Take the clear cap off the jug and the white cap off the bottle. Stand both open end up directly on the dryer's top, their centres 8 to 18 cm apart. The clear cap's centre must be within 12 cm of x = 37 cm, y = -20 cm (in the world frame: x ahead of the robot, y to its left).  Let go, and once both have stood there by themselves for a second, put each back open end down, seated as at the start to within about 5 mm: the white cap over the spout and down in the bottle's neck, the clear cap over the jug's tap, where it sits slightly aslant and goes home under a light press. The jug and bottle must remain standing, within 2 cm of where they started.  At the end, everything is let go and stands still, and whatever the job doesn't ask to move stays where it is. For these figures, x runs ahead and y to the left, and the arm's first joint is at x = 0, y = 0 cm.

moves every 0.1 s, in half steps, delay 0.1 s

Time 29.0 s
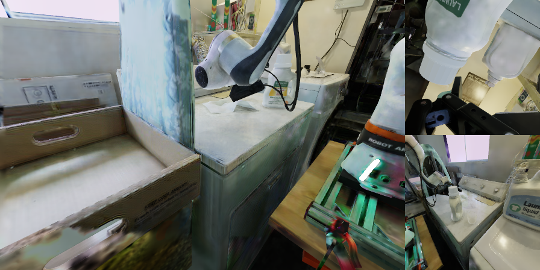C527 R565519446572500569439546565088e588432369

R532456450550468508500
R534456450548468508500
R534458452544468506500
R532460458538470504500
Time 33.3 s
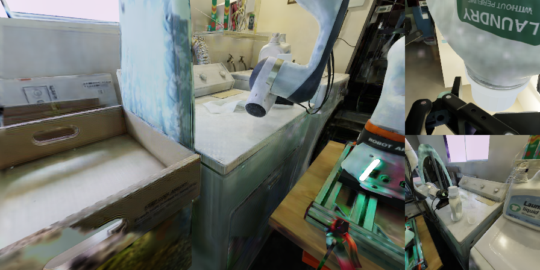C527 R588510447550463578417505555088e594429366

R514510512500500506500
R510510506498498506500
R508510506498498506500
R508510506500498506500
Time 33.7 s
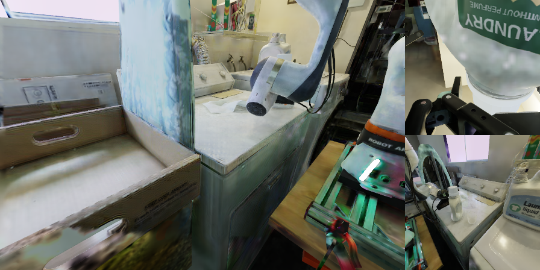C527 R590510448551463578417505556088e594429367

R508508506500498506460
R508506504500498504460
R504504502500500502460
R500500500500500500460
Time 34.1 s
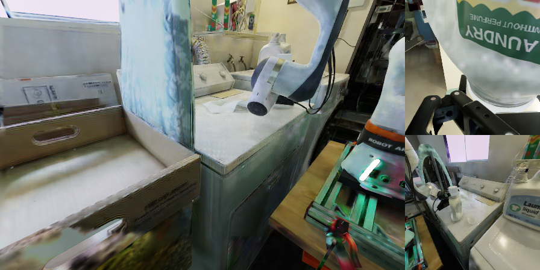C527 R591511449551465579417503555074e595429367

R498500498500500500460
R498500498500500500460
R498500498500500500460
hold
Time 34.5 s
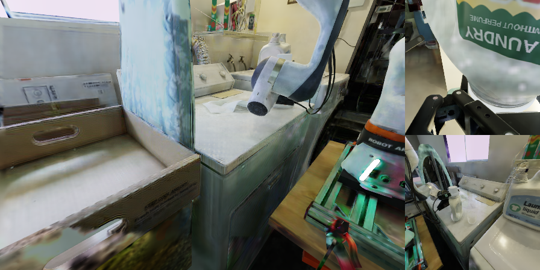C527 R591511449551465579417503555073e596428367

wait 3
R500476498
R500450498
R500416500
R502390500
R506384498
R508388496
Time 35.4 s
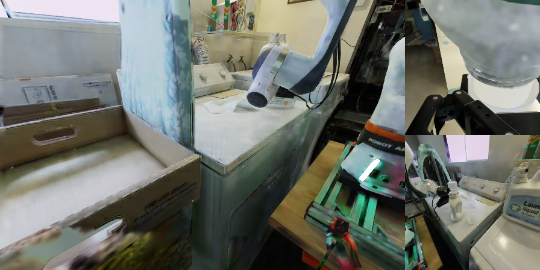C527 R590502449551465578416502555073e603425363

R510412496
R508434498
R502470512488506492490
R496498528482512486490
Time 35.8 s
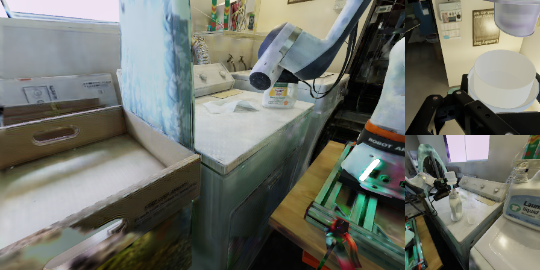C527 R590489449552465578417501556073e615421356

R492522538472518478490
R488536546466524472490
R484542550462528470490
R484548550460532468490
